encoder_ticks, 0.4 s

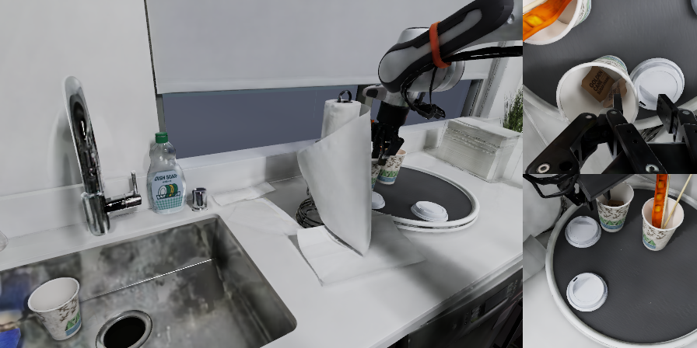R joints -2 32 -4 -89 4 128 -82, 726 -58 143, 11 0 -99, -96 26 -11, 38. Camera 123 563 437, 84 -35 -41, -37 -93 3
2029,2413,2004,1040,2090,3503,1115,38

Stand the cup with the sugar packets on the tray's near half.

2028,2430,2007,1038,2094,3528,1112,37
